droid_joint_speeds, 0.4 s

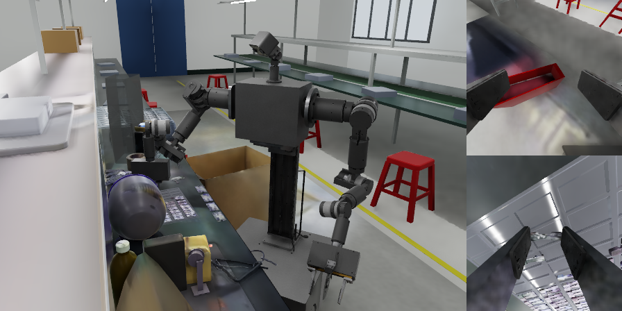R joints 133 -74 60 95 38 -123 12, 433 -404 18, 1 0 -100, -42 91 0, 36. L joints -78 -90 106 -102 21 44 -22, 569 400 -100, 75 1 -66, 0 -100 -1, 86. Torso joints 502. Base. Head -43 49. Camera 1559 585 730, -83 -44 -34, -47 89 0

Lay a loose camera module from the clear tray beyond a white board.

[0.10, -0.02, 0.03, 0.04, 0.06, -0.13, 0.04, 0.66, 0.00, 0.00, 0.00, 0.00, 0.00, 0.00, 0.00, 0.00, 0.000, 0.000, 0.000, 0.000, 0.00, 0.00]
